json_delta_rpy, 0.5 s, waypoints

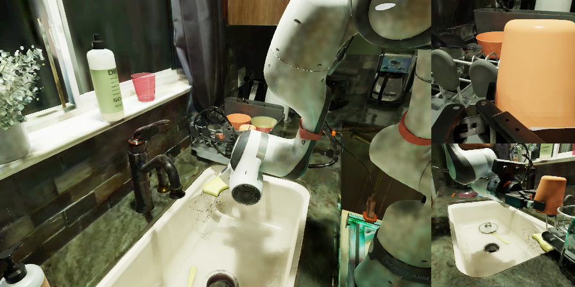R 465 -233 117, 37 -93 -10, -93 -37 -2, 74. Camera 180 533 521, 42 -79 -45, -88 -47 0

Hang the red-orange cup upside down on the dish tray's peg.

{"arm": {"position": {"x": -1.7, "y": -2.9, "z": -22.4}, "rotation": {"roll": 0.0, "pitch": -1.6, "yaw": -1.1}, "grip": 0.39}}
